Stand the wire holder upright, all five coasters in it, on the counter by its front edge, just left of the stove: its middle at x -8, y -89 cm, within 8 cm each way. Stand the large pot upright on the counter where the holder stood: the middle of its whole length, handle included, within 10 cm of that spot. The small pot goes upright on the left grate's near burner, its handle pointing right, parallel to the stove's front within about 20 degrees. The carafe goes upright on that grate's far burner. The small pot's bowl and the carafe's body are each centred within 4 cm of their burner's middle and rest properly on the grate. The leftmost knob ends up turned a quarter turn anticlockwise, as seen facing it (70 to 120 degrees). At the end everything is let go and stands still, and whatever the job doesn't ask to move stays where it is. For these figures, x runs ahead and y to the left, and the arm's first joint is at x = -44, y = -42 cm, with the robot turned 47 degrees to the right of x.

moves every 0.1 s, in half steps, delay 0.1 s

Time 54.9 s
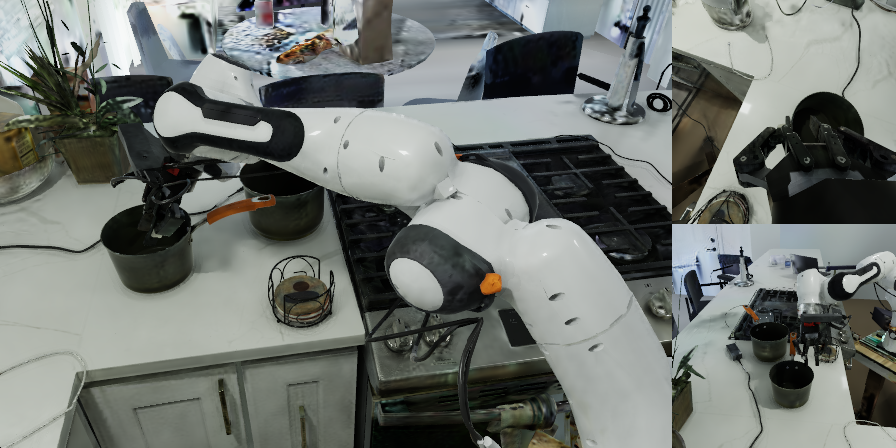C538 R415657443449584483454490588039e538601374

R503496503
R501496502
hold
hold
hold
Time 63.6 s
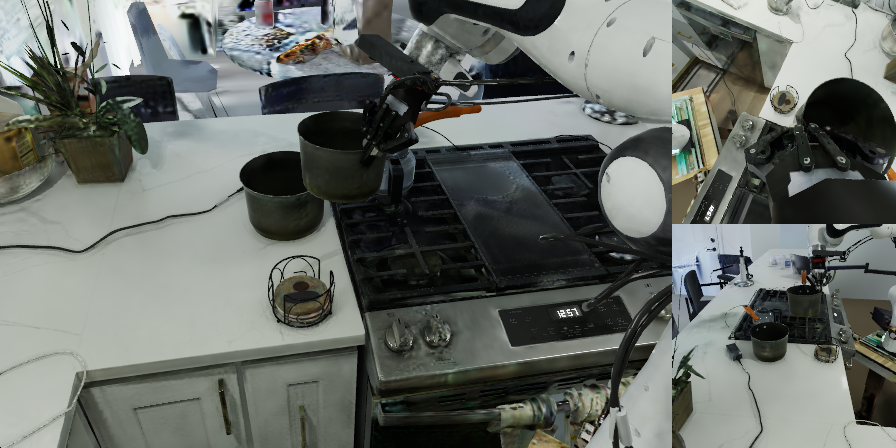C538 R513624451447582479449489586005e586568351

R589536500502494492495
R572528500502494494495
R570536500502496494495
R571542498502494494495
R577552497502494494495
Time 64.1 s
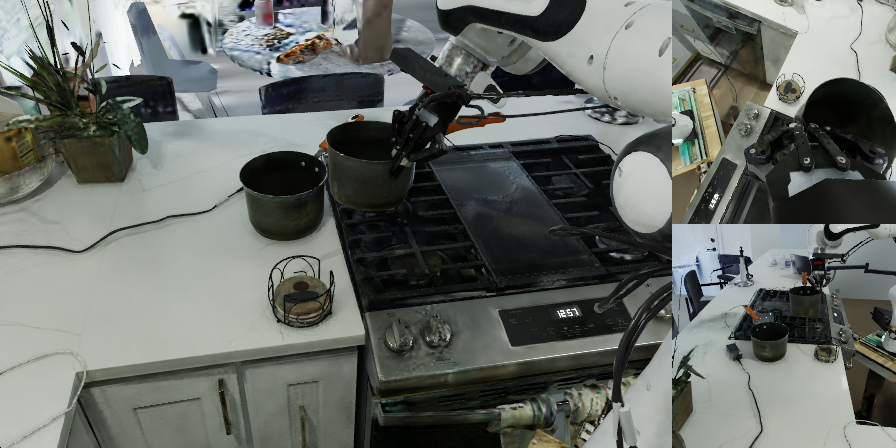C538 R526630452448583479448489585005e588567350

R562542500503496495495
R562546501503496495495
R561552503506496493495
R566562507506496493495
R554550508506496493495
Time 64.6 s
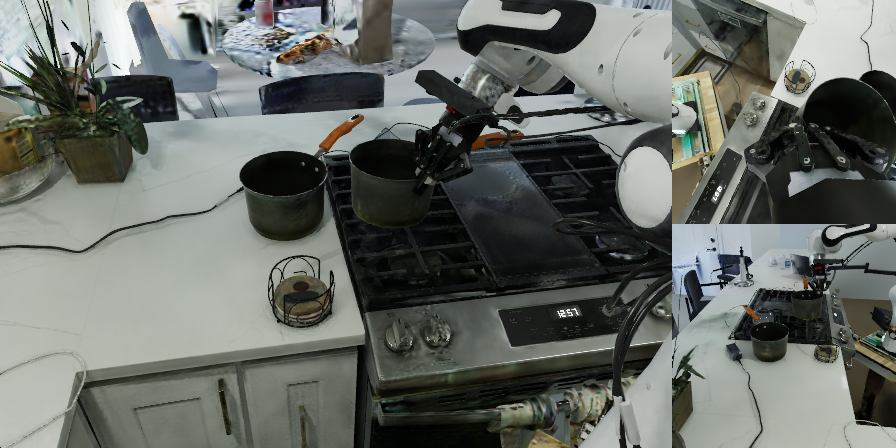C538 R537639451448582477447490584005e590567350

R554554508506496493495
R557558513506496493495
R561566514506496493495
R552556514504498493495
R540556514504498493495
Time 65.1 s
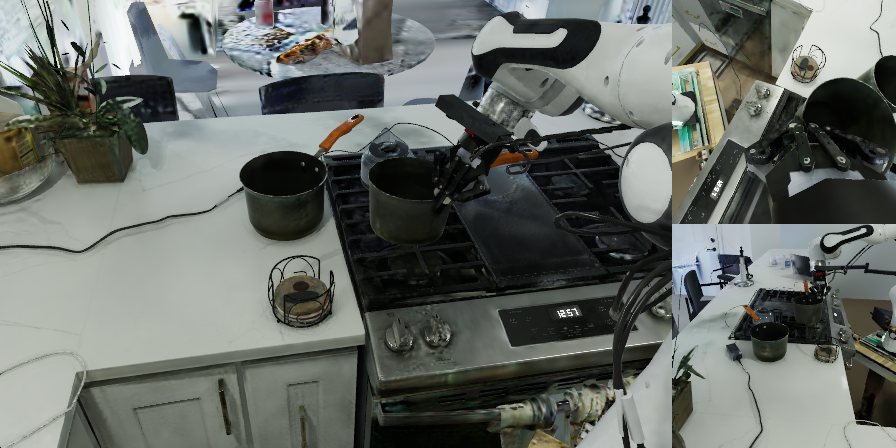C538 R546650451448582477446489584005e591567350

R527552515504496493495
R519550515504496493495
R514546516504496493495
R514540516503498495495
R514532518503498495495
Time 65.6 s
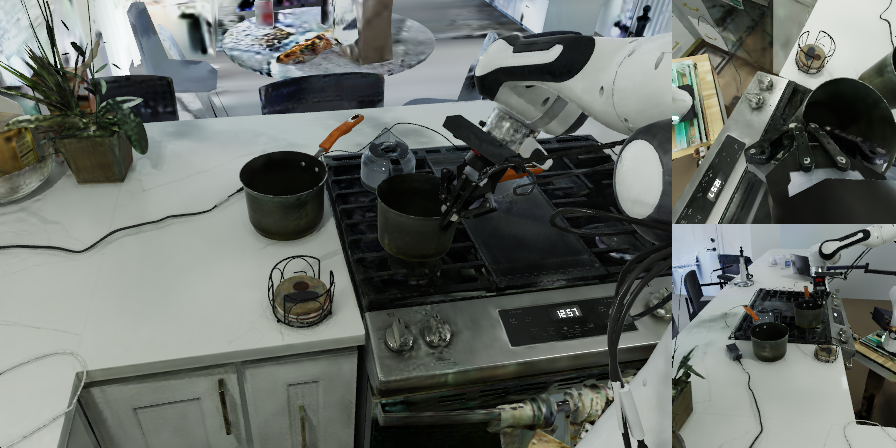C538 R549658450449583477446490583005e591567351

R512526518
R512522518
R510522517
R510522517
R510516517
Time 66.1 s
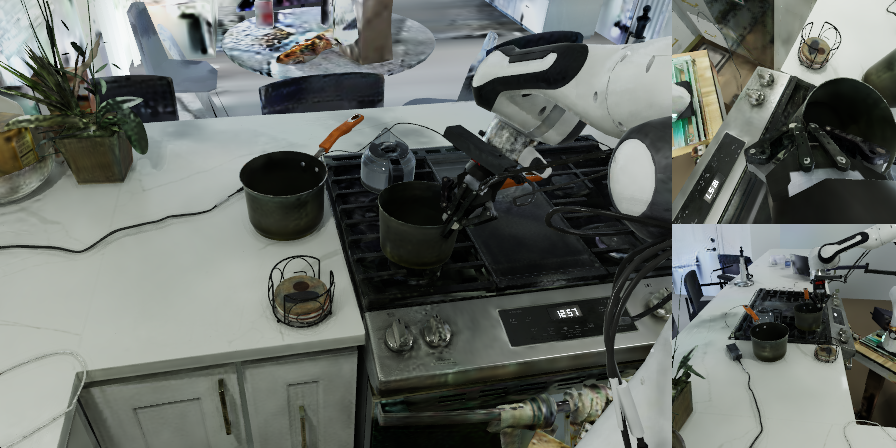C538 R550663450450583477445490583005e590568353

R508510518
R506506518
R506506518
R504506517
R504506517
R504504516
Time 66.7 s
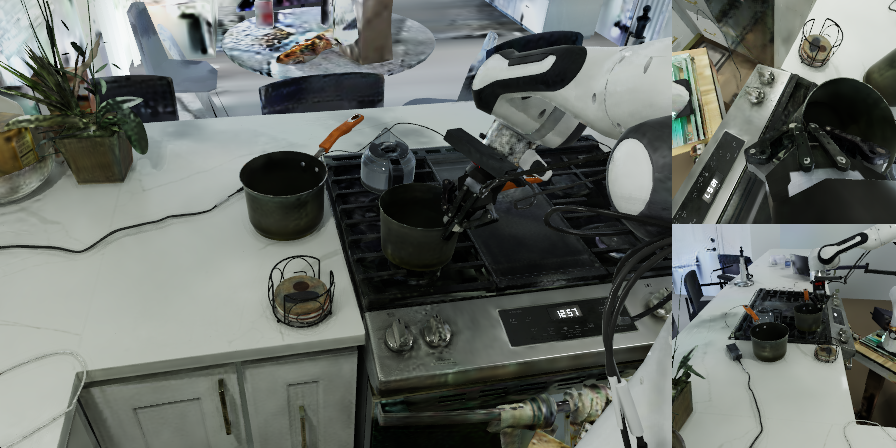C538 R551664451450584477445490583005e590568353

R503504513
R499502510
R498502508
R498502506
hold
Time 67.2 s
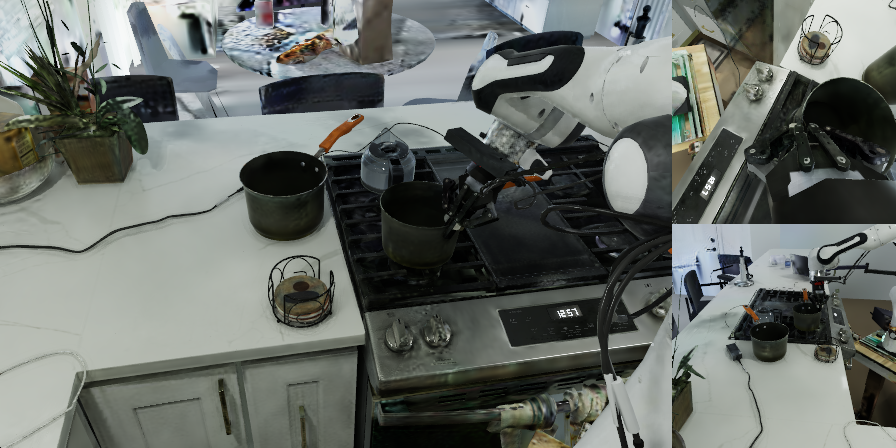C538 R552664452451584478445489583005e589568354

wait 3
R501500496
R499500496
R499500496
R501500496
R501500496
R499500496
R499500496498500499534
R499500496498500499534
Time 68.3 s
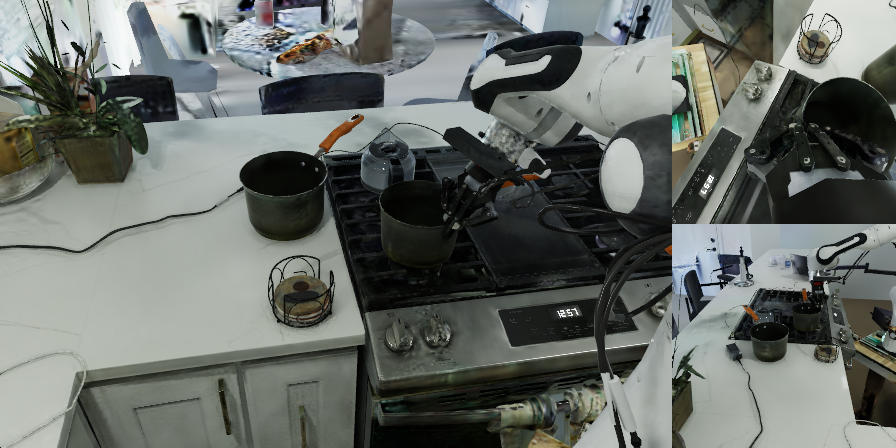C538 R551664453451584478445489583006e589568355

R501500496498500499532
R501500496498500499522
R501500496498500499512
hold
hold
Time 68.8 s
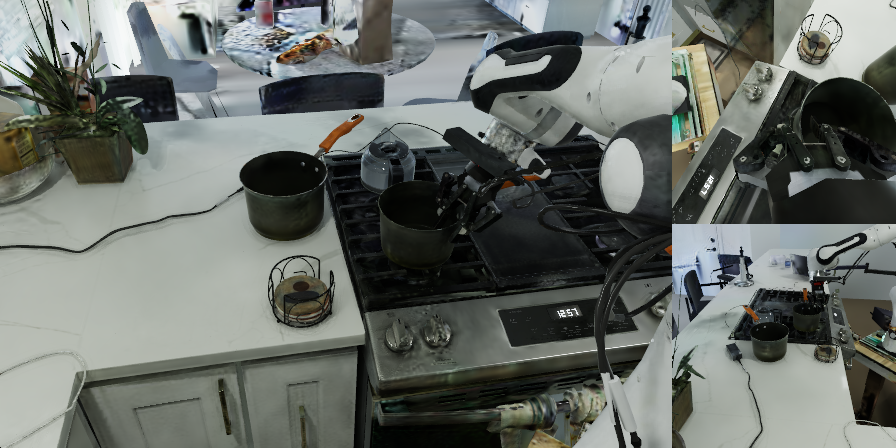C538 R551664453451584478445489583039e589568354

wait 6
R497458495502498499500
R496416491505494497500
R488400474515482491500
R482400456524472488500
R473426437529464483500
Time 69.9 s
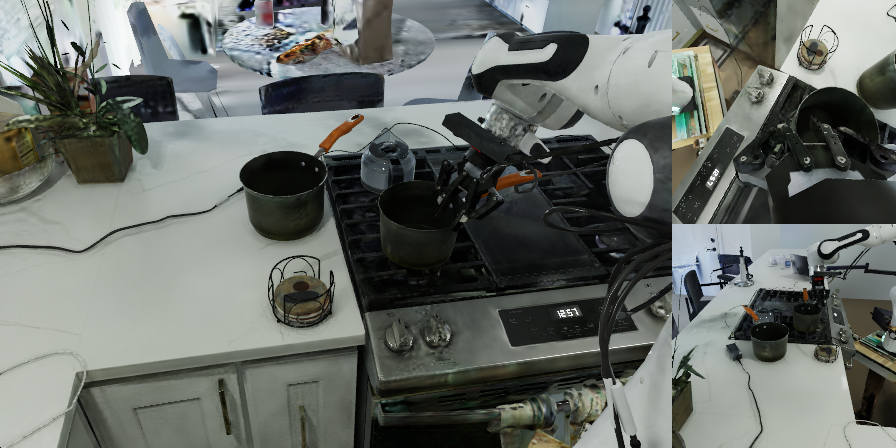C538 R550655452453586478441488580039e590568351

R466452423532460481500
R464480416532458481500
R466498417534458482500
R467512419537458485500
R467518419539456485500
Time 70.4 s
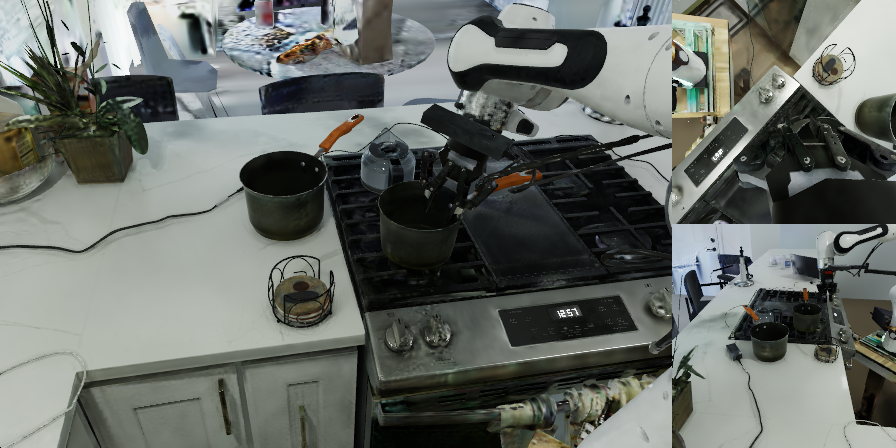C538 R544646441470594482422486561039e595566338

R468526417539452485500
R468532417539452485500
R470542424540450488500
R474548431540450488500
R477556436538448487500
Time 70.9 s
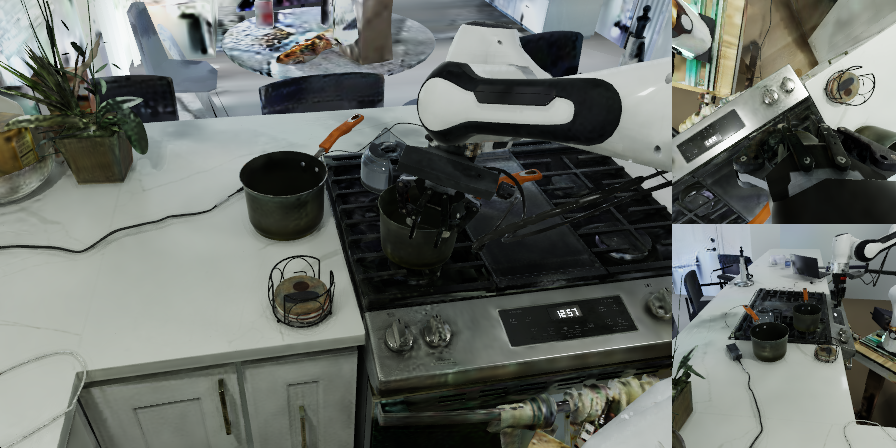C538 R537649428484599495408487536039e600566325

R479560439538448487500
R478566441538448487500
R478568441538448487500
R480572443538448487500
R482570448536448487500
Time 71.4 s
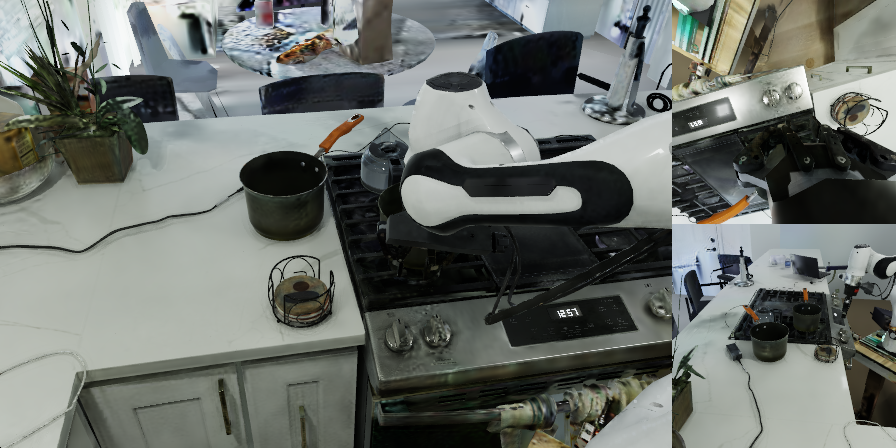C538 R532660418495599512401494508039e604568316

R489552462529458491500
R494548474519470497500
R498544483512478501500
R499542489510482503500
R496540491508484502500
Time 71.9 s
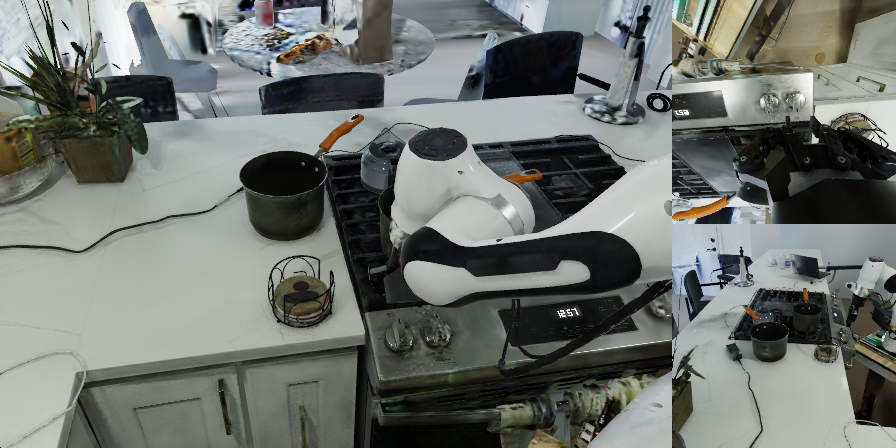C538 R530669413498597522400500492039e606569312

R496536491508486502500
R494532492508486502500
R493530494508486500500
R493530496506488500500
R491530496506488502500
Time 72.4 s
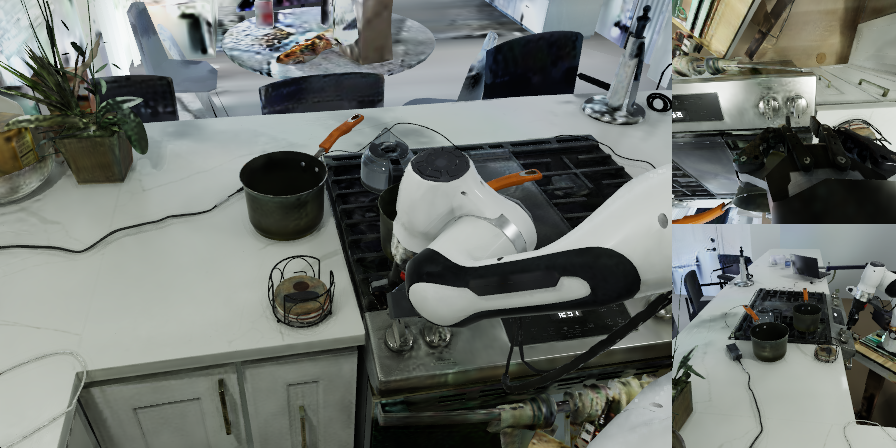C538 R530674411498597524401500490039e606569312

R492528498506490502500
R492522498506490502500
R494518498506490502500
R494512498506492502500
R494510498506492502500
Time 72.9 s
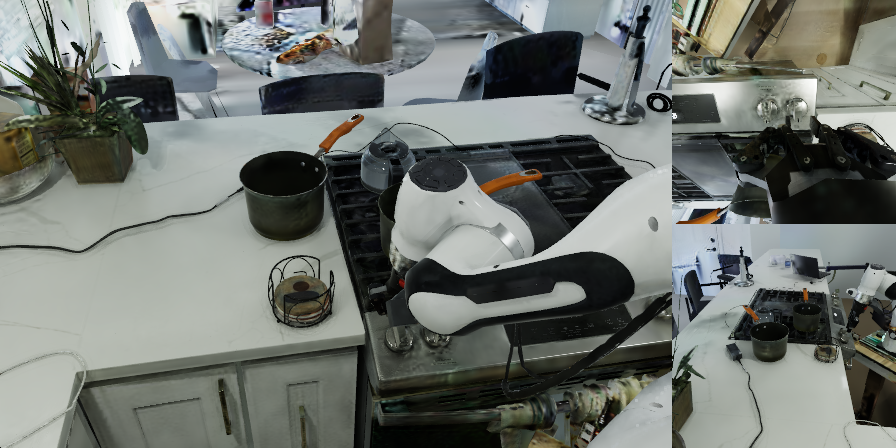C538 R530677411498597524401500488039e605569313

R494510498506492502500
R494510498506492502500
R497510497504492501500
R499506498
hold
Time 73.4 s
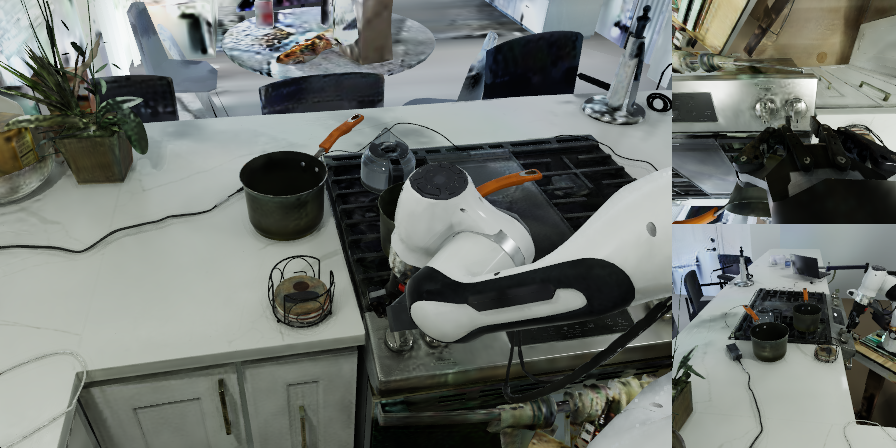C538 R529678411497597526401500486039e605569313

hold
hold
hold
hold
R498514501
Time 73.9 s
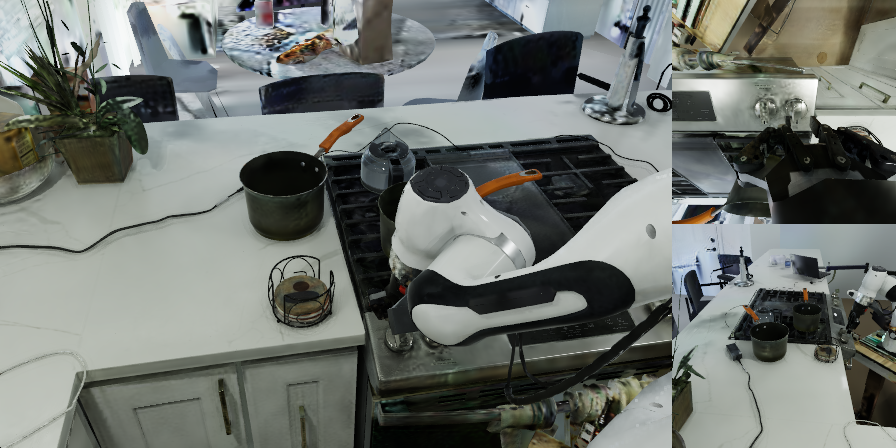C538 R529678411496596526401500485039e604569313

R497528505
R497540505
R498544508
R499540510
R501534511
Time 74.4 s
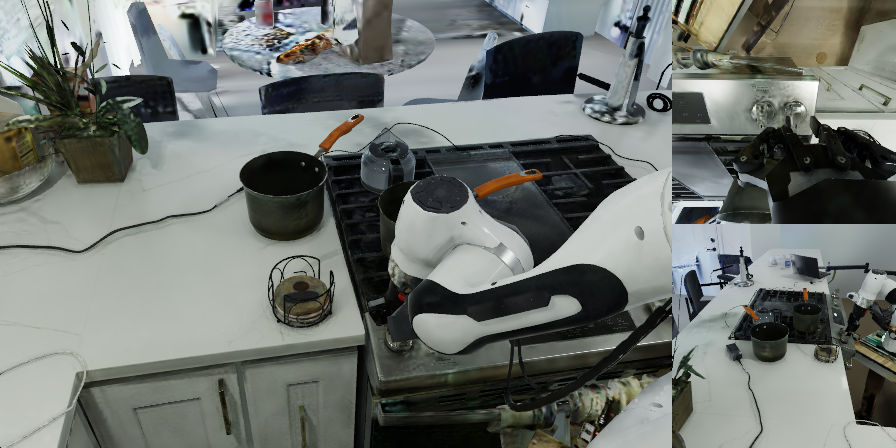C538 R528682411495596526401500483039e603568315

R501528513
R503526513
R503526513500506500500
R503526513500506500500
R503520511500506500500
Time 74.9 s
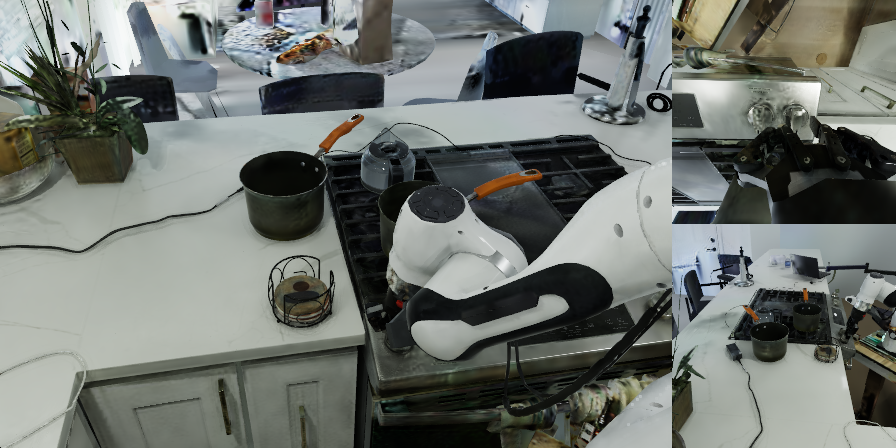C538 R528687412495596526402500482039e600567318

R504514509501506498500
R504510507501506498500
R502506507500508500500
R502506507500508500500
R502506507500508500461
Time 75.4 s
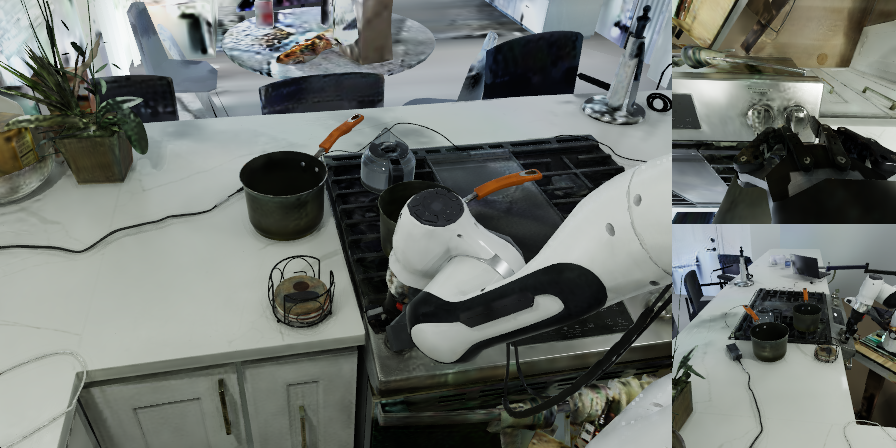C538 R528688412495597526402500482039e599567320

R502506507500506500461
R499504504500504500465
R499502502500502500475
R498500501500500500484
R498500501500500500483
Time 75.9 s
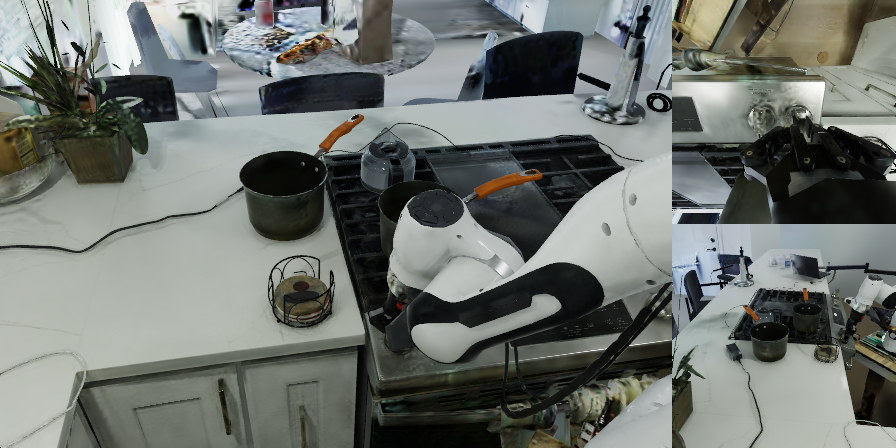C538 R529689413496596526401500485016e598567320

R498500501500500500483
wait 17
R498500501503464490490
R498500501503428480490
R498500501503398472490
R496500501502382469490
R496500501502376468490
R496500501502372468490
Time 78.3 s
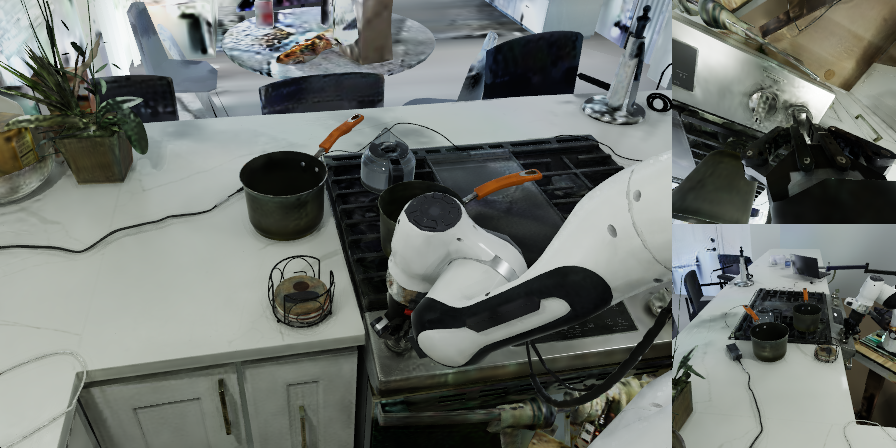C538 R529689413497596527420514442016e600567322

R496500501501372465490
R496500501501372465490
R496500501501372465490
R496500501501372465490
R496500499500408475490
